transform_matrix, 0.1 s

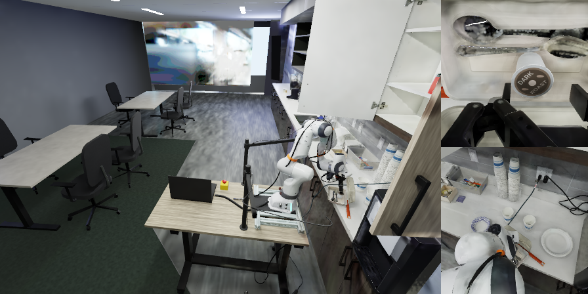R 464 216 69, 25 -10 -96, 32 95 -2, 68. Camera -340 -1300 1191, -13 88 -46, 99 15 0
matrix: -0.914 0.319 0.250 0.464 0.303 0.947 -0.102 0.216 -0.269 -0.018 -0.963 0.069; gripper: 0.068

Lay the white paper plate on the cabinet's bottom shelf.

matrix: -0.912 0.333 0.238 0.432 0.320 0.943 -0.094 0.219 -0.255 -0.010 -0.967 0.141
